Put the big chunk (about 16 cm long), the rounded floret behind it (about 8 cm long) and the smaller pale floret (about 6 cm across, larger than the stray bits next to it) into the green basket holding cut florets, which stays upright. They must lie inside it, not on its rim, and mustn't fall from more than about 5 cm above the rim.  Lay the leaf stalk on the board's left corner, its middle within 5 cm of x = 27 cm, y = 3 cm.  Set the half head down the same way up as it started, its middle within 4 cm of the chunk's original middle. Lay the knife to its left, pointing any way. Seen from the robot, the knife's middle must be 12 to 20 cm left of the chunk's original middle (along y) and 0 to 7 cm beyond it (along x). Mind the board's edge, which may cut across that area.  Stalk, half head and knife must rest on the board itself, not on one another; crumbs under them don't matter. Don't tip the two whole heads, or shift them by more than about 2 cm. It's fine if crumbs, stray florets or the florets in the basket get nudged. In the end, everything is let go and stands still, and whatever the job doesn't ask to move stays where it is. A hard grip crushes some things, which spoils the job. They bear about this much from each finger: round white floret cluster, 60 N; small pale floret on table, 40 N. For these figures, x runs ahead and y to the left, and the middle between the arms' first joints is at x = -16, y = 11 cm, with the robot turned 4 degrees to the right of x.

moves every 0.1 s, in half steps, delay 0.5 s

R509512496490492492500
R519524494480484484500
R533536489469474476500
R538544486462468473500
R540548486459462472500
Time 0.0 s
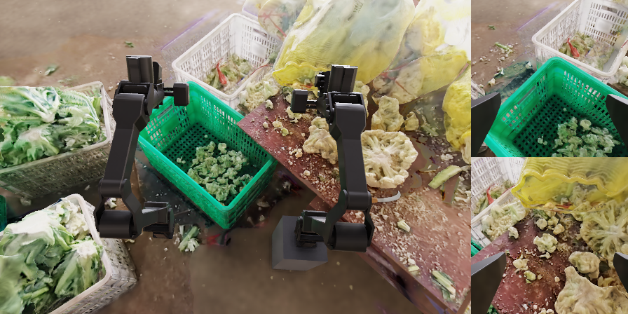C563 R564665385504566575600499495086 L445663392501564577600503497086

R538548486460460473500
R540550486459458478500
R540548484460456482500
R542548483460454484500
R542548483460454486500
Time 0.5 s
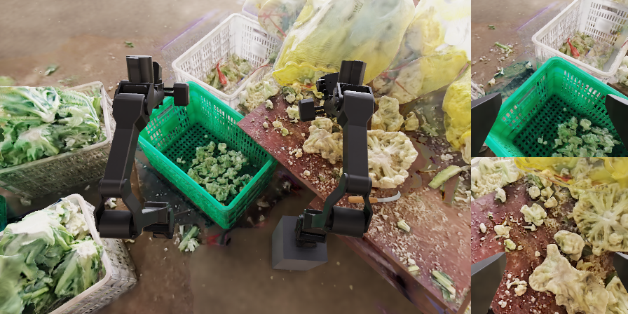C563 R573675382504585552595481525086 L445664392501564577600503497086

R540548484459454490500
R540546484460454494500
R532536487469464496500
R527528490475472499500
R514512497487486498500
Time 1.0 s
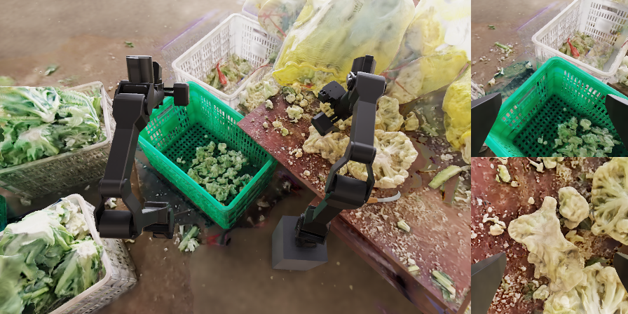C563 R582686379501597524577483562086 L445664392501564577600503497086

R505504497496496499500
hold
hold
hold
hold
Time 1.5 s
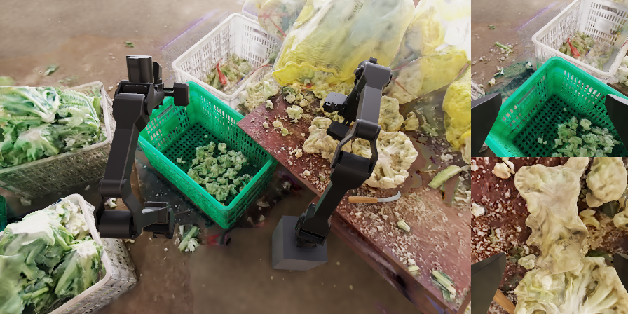C563 R589695376500600499555500584086 L445664392501564577600503497086

R498524502
R499550504500498502500
R498566502
R500566502
R500566502
R500564502
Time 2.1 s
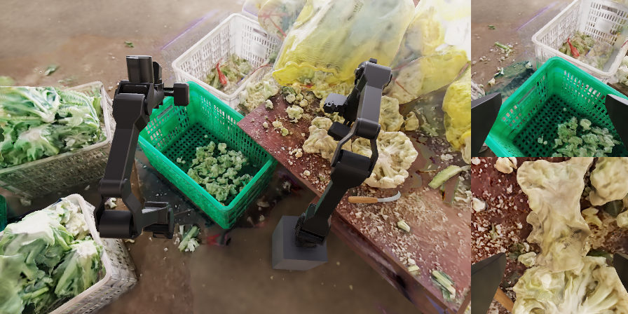C563 R589698376501600500555500583086 L445664392501564577600503497086

R498558502
R500548500
R500538500
R500534500
R500520500
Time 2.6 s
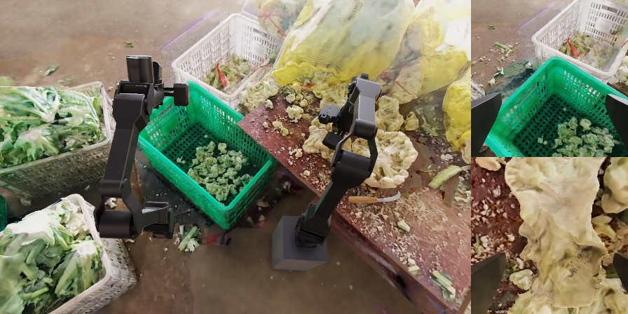C563 R589712376500600500555500584086 L445664392501564577600503497086

R498508498
R500504500
R500504498
hold
hold
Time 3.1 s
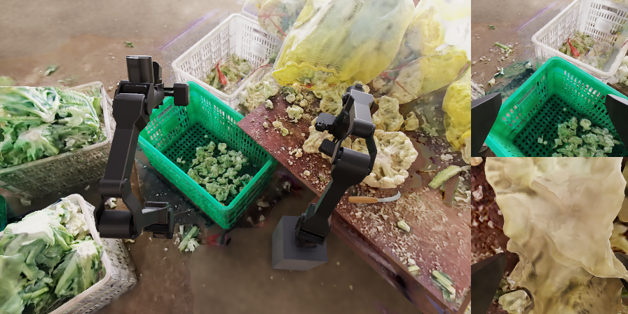C563 R589721376501600501555499584086 L445664392501564577600503497086

hold
hold
R500502500500500500460
R498502500500500500460
R500498500502500500460
R502500500500500500460
R500500500500500500460
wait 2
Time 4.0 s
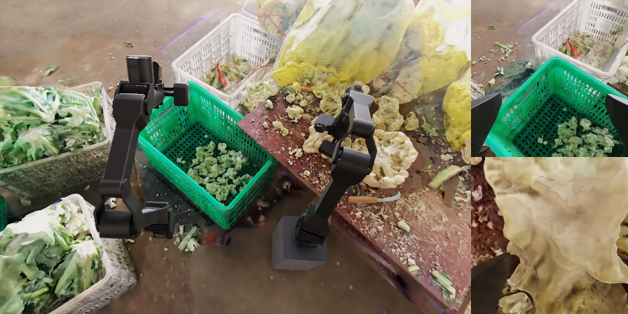C563 R588721376500600500555500584078 L445664392501564577600503497086

hold
R482478493
R466458484
R443442483502502502490
R430438486502506502490
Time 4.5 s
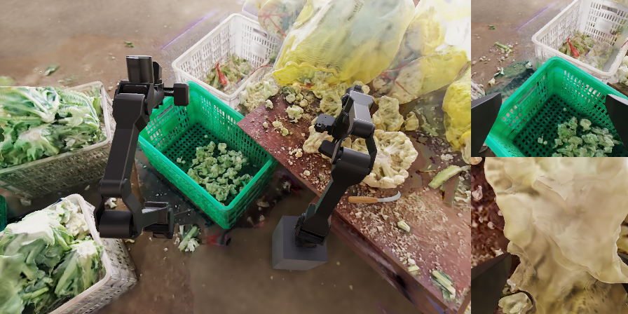C563 R588722376500600500555500584078 L445664392501564577600503497086

R409444492500508502490
R391450498500510502490
R402468500500510500490
R420482500502508500490
R431496500502508502490
R427500501502508502490
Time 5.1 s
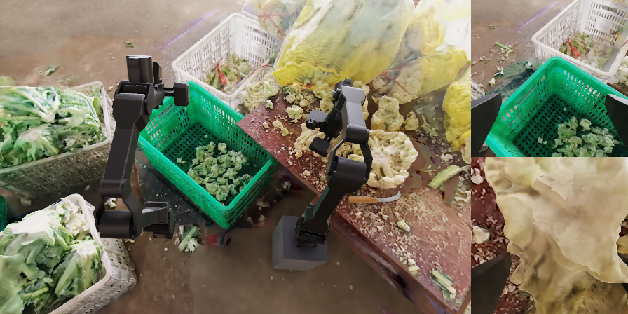C563 R574709373500600500557501582078 L445664392501564577600503497086

R404506499500510502490
R385510499500510502490
R398512498500510500490
R418510500500508502490
R429512502500508502490
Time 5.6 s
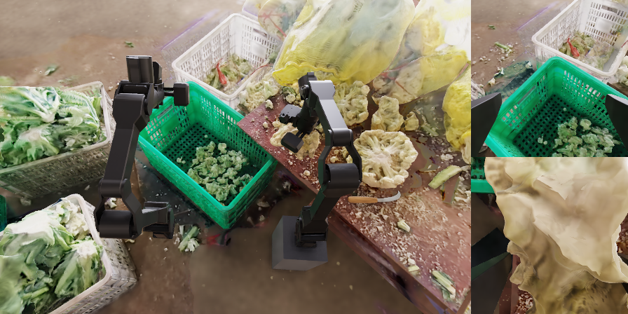C563 R552706372500600500563500578078 L445664392501564577600503497086

R429514502500508502490
R414536501500508500490
R400554500500508502490
R402576500500508502490
R413586502502510502490
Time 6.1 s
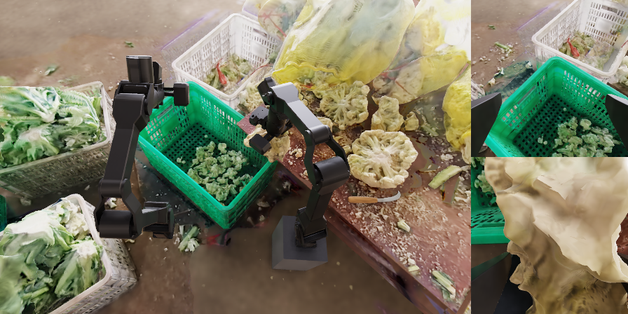C563 R527710372500600499569501573078 L445664392501564577600503497086

R439578502502508500490
R456562503
R478530504500502502514
R493508504500500502510
R498496502500500502509
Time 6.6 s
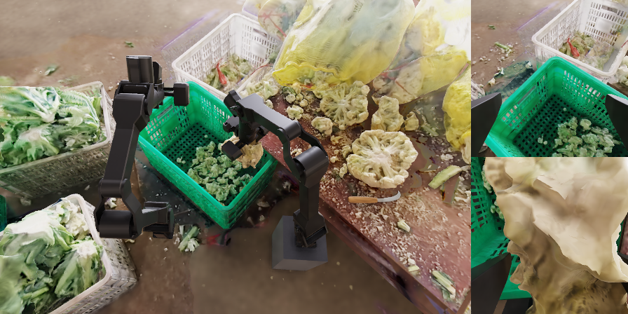C563 R507725371499600499573501568078 L445664392501564577600503497086

hold
hold
hold
hold
hold
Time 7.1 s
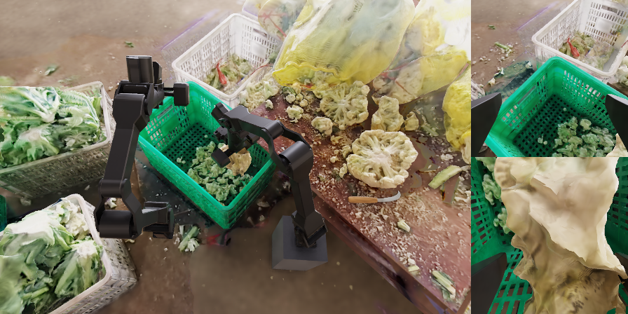C563 R502733371500600500575501567087 L445664392501564577600503497086

hold
R526482509502496500488
R551464518502490500488
R584452532504484497500
R604448538504480497500
